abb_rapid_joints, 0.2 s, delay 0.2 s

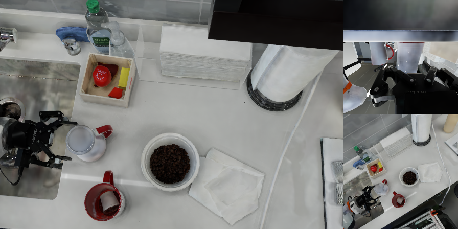R joints 68 50 -26 -121 -37 93 156, 379 40 70, 1 -100 -1, 100 1 1, 87. Camera 228 -235 948, 28 3 -96, 13 -99 0
MoveAbsJ [68.2,49.6,-26.3,-120.6,-37.4,92.8,156.2], vmax, fine, tool0;
g_MoveTo 87.4;

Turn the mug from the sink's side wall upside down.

MoveAbsJ [73.3,49.7,-29.4,-116.2,-33.9,87.7,151.0], vmax, fine, tool0;
g_MoveTo 87.6;
